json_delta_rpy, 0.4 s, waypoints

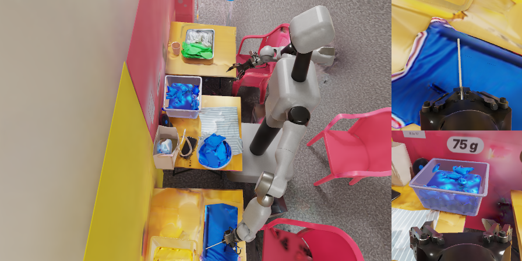R 295 -315 262, 78 23 -58, 28 -96 -1, 88. L 292 739 0, 33 15 -93, 43 -90 1, 3. Camera 468 826 1669, 2 -45 -89, -100 -6 1

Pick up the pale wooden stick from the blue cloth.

{"left": {"position": {"x": -2.9, "y": -2.6, "z": 14.8}, "rotation": {"roll": -0.2, "pitch": 0.4, "yaw": 0.1}, "grip": 0.00}}
